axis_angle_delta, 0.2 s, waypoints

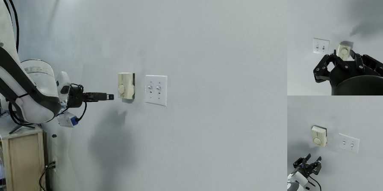R 690 313 452, 99 -11 -10, 9 98 -16, 61. Camera 239 -324 563, 71 69 -13, 70 -72 1

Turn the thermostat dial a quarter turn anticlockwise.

position: 1.4 1.2 0.3; rotation: -0.14 -0.87 0.47 6.1; gripper: 6.2
